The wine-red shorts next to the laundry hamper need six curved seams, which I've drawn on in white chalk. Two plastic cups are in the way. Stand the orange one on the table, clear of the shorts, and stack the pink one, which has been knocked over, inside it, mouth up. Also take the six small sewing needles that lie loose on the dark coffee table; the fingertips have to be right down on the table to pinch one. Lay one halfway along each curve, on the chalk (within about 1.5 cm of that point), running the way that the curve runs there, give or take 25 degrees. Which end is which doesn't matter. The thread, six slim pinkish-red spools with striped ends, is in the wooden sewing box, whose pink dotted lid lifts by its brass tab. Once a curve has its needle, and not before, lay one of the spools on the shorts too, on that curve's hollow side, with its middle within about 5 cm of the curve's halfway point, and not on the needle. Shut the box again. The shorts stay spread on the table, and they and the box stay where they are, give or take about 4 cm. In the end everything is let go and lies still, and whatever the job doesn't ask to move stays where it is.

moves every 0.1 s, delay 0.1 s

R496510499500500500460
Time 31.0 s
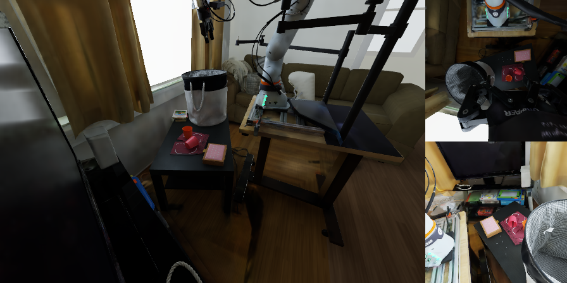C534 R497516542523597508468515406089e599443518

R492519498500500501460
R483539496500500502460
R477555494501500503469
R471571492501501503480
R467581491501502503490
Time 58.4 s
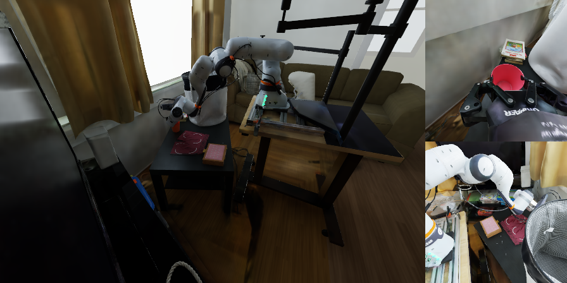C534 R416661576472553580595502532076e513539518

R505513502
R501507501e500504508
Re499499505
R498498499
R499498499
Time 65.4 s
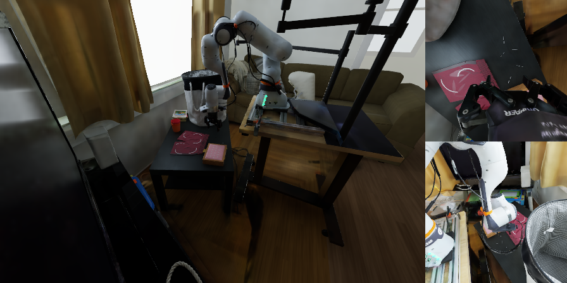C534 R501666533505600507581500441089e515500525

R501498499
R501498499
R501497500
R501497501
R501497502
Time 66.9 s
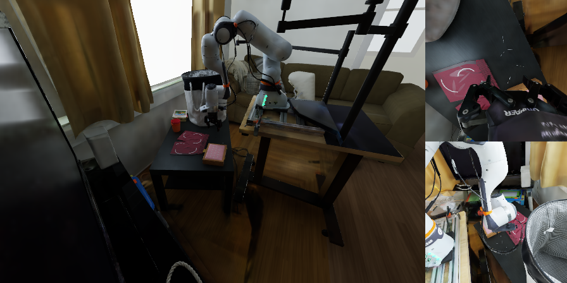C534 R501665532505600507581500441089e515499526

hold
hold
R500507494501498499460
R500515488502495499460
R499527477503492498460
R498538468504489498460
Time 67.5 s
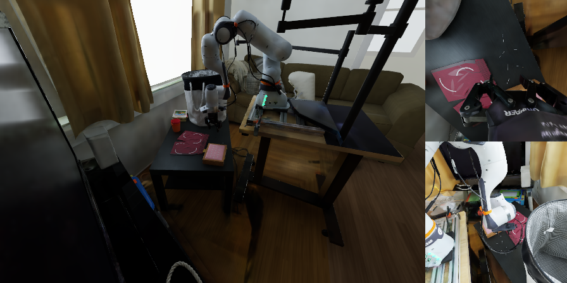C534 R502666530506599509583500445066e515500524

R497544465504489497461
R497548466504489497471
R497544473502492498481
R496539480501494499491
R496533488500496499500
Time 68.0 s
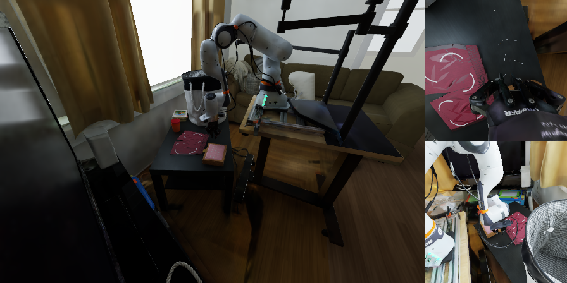C534 R502676520507598516590500457026e514506520

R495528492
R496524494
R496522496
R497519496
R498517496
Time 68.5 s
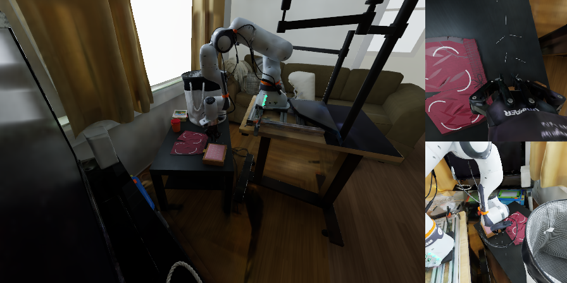C534 R502680519507598517591500459026e513511519

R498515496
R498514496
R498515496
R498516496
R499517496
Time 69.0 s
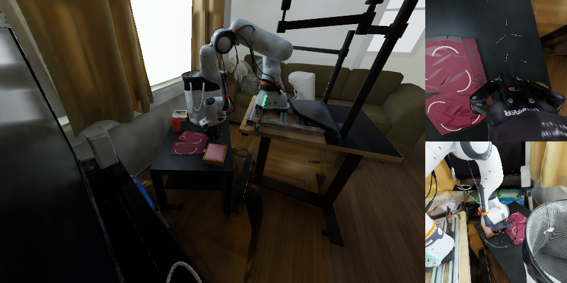C534 R501682519507598517591500459026e513512519

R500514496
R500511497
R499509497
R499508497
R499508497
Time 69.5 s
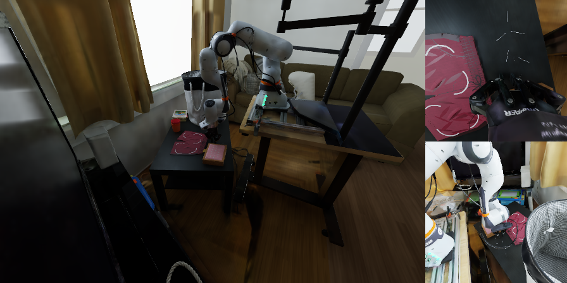C534 R501685519508598517591500459026e512516518

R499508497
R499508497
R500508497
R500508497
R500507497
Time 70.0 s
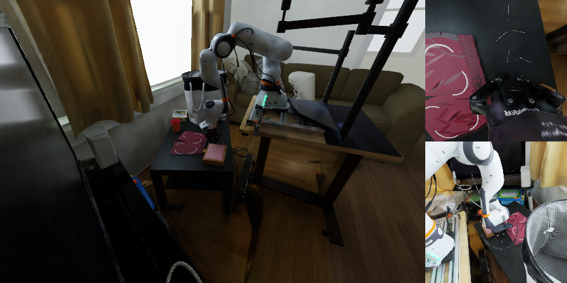C534 R501687519508598517591500459026e512517518

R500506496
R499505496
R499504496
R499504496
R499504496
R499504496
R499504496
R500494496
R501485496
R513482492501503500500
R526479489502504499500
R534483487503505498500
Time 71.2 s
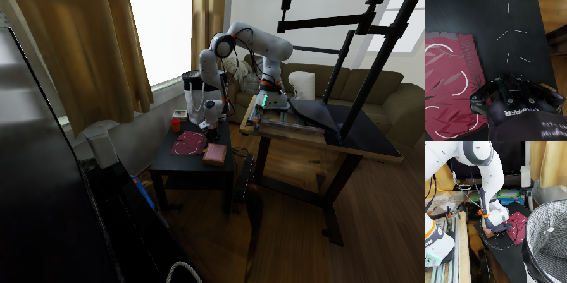C534 R503686518508598517591500458026e512517517

R535487488504505498500
R526492492503504499500
R517496497503503500500
R509498501502503501500
R505500503
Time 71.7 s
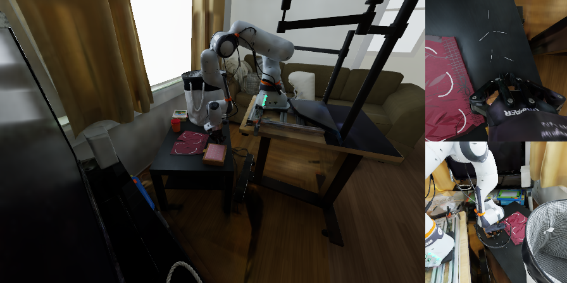C534 R511685513511597520590499456026e513515510

R504500504
R504500503
R503500502
R503499501
R503501500
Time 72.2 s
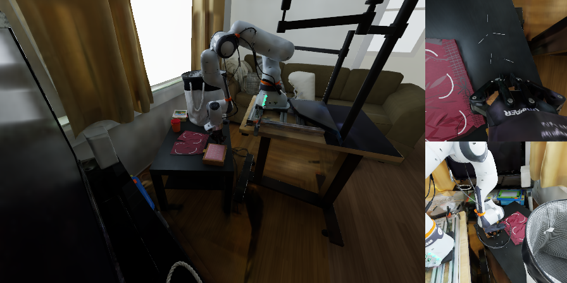C534 R512685514511597521589500455026e514515509

R503502500
R502503499
R502504499
R501505499
R500506499
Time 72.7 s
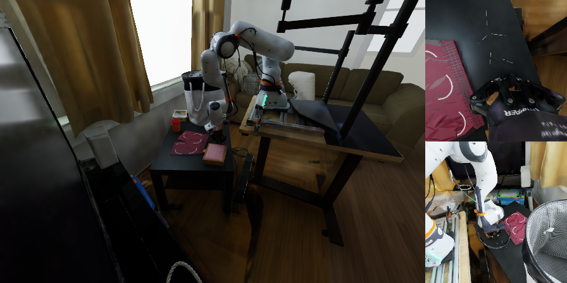C534 R513686515511597521589500455026e514516509

R499507498
R499507498
R499506498
R499505498
R499504498
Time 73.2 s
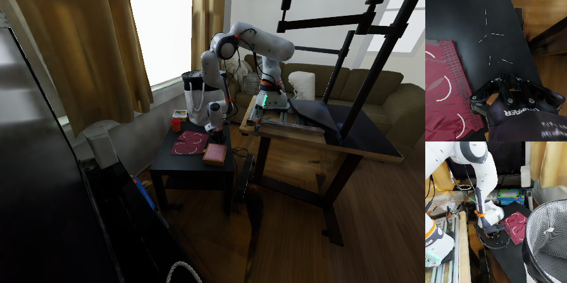C534 R513687515511597521589500455026e514517509

R499503498
R499502498
R499502498
R499502498
R499502498
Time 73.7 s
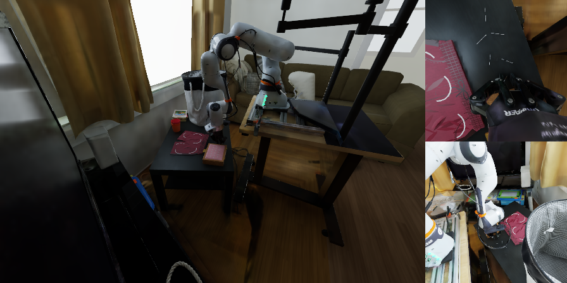C534 R513687515511597521589500454026e514518508

R500502499
R500502499
R500500499499500500474
R500497499499500500474
R500497499500500500477
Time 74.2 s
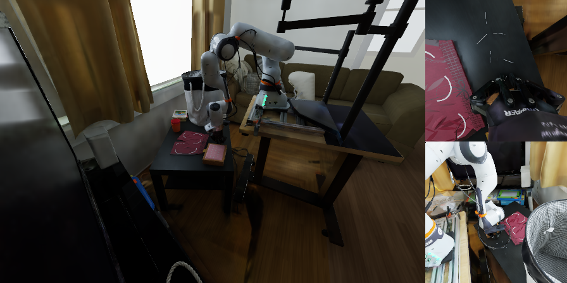C534 R512687514510597520589500454013e514518508

R503495499500500500487
R502484500
R502474501
R487462505501504499500
R474450510501509499500
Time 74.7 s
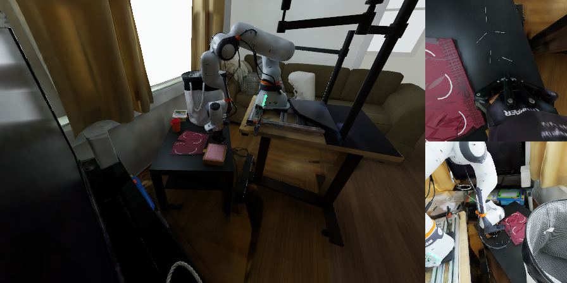C534 R511686513510598519588500453001e514515511

R452450518501515499500
R439454527500520498500
R435466532500522496500
R437478531499522496500
R448495524499518495500
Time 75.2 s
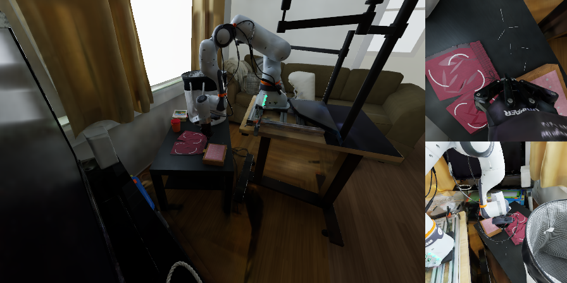C534 R485675521511598517573503432001e513507528

R460508515499514495500
R478519506499508495500
R492526501499505495500
R501524499499502495500
R505519500499501495500
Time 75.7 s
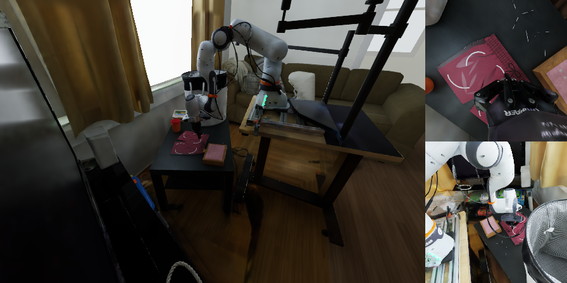C534 R474680525514598515564503423001e513513537

R504511501500500495500
R503505502500499496500
R503500502500499496500
R504497502500499496500
R505496502500499496500
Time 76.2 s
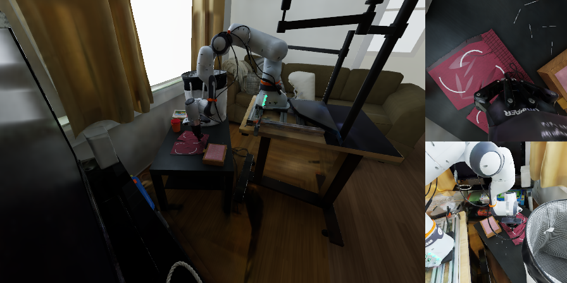C534 R473684524514598514563502423001e513518537

R505497502500499496500
R506498502500499496500
R506498502500499496500
R506498502500499496500
R505497502500499496500
R505496502500499496500
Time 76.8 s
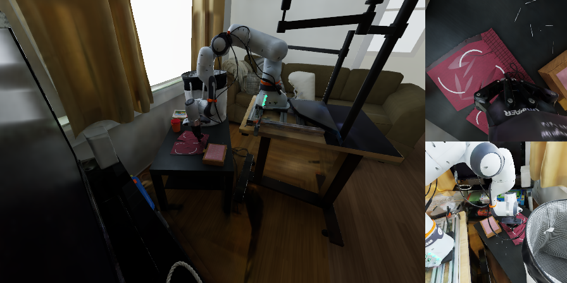C534 R474685524514598514563502423001e513519537

R505495502500499496500
R506495502500499496500
R505495502500499496500
R504495502500499497500
R502495502
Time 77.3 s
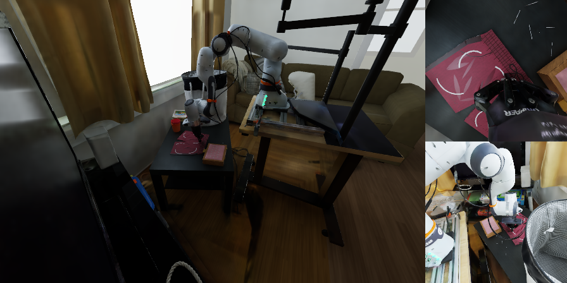C534 R475685524517597515564501423001e513519537

R501495502
R501495502
R501496502
R502497500
R503498499
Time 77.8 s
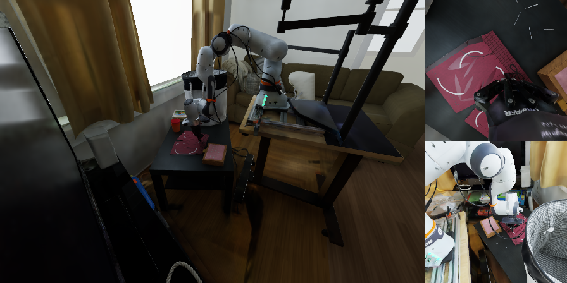C534 R474684525517597515564500423001e513519538

R503498499
R503498499
R502498500
hold
hold
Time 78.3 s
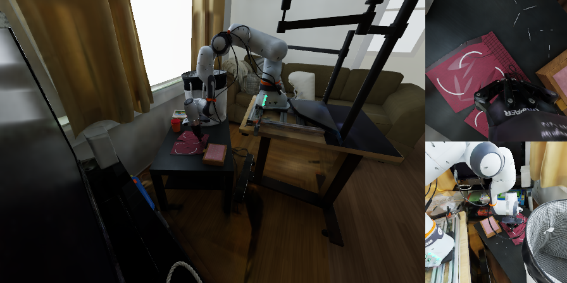C534 R475684525518597514564500423001e513518538

hold
hold
hold
hold
R500501500500500500526
R500501500500500500526
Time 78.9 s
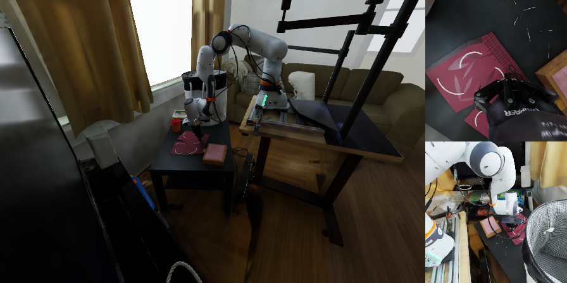C534 R475684525518597514564500423003e513518538

R500501500500500500523
R500501500500500500514
hold
hold
hold
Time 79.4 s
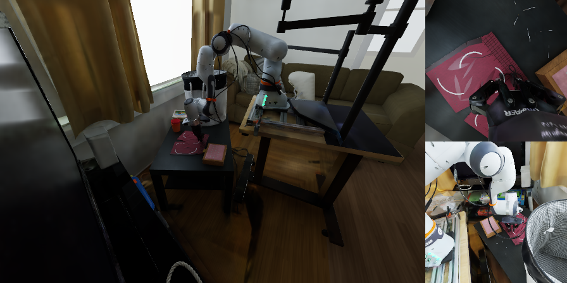C534 R475684525518597514564500423026e513517538

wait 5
R500490501
R501480501
R514470508500505500500
R527463515500510500500
R549469527500517499500
R566477537500523499500
R573489539500525499500
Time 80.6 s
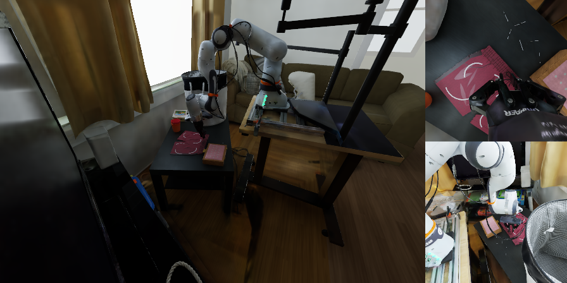C534 R485676531522597514555500416026e514510541

R574498537500526499500
R562505529500522500500
R549509523500519500500
R531512514500513501500
R517517507500510502500
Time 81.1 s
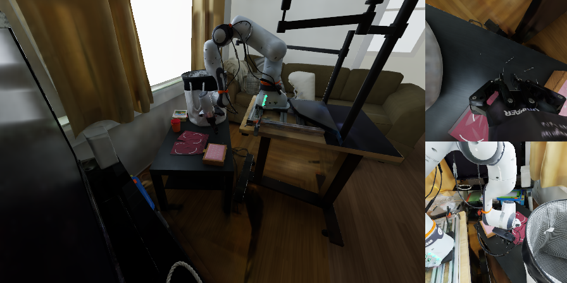C534 R510678545529595509531500405026e516507547

R506519501500506503500
R500520498499503503500
R495518498500501503500
R492516499
R490514500500500503500
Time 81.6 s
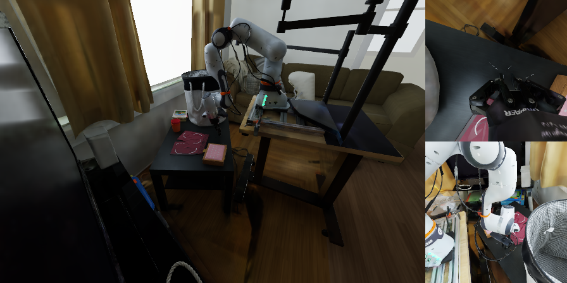C534 R514681545529595507526499403026e516510548

R490511500
R490510500
R491509500
R492510499
R493511499
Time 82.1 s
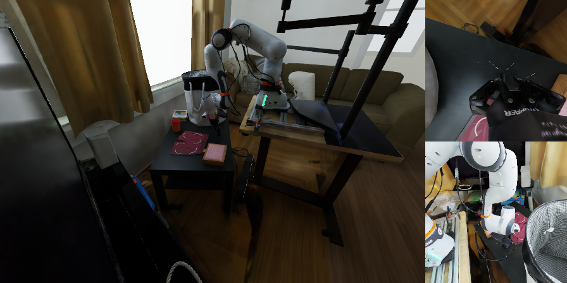C534 R512683545528596507526499403026e516511548

R496510500
R497509500
R497508500
R497507500
R497507500
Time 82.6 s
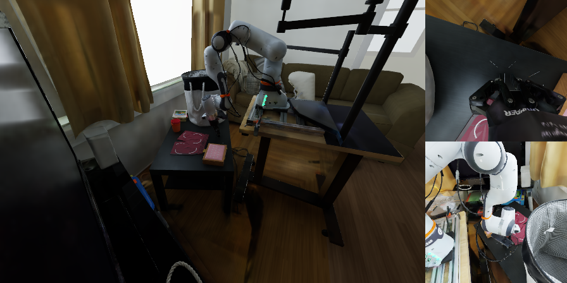C534 R512685545528596506526499403026e515514548

R497506501
R497505501
R497504501
R497503500
R497503500
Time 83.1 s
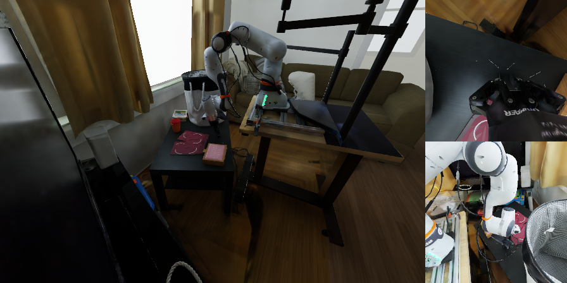C534 R512686545528596506526499403026e515515548

R498502500
hold
hold
hold
hold
